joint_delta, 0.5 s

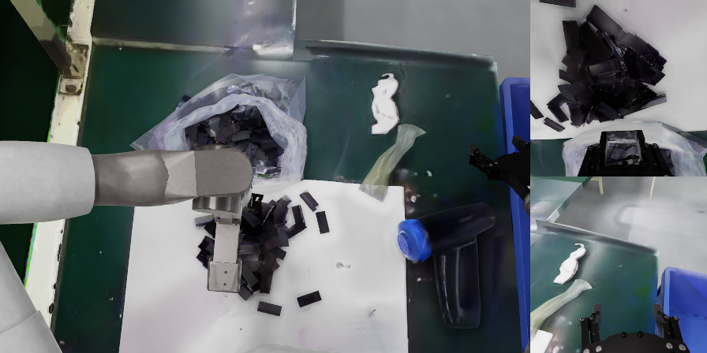R joints -8 21 22 -116 -3 53 43, 466 -341 107, 78 21 -59, 25 -97 -2, 70. L joints -109 29 126 -112 9 -11 -57, 354 95 70, 13 0 -99, 3 100 1, 39. Camera 104 36 1051, 30 1 -96, 4 -100 0

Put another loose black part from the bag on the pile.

L534503511404595513516489
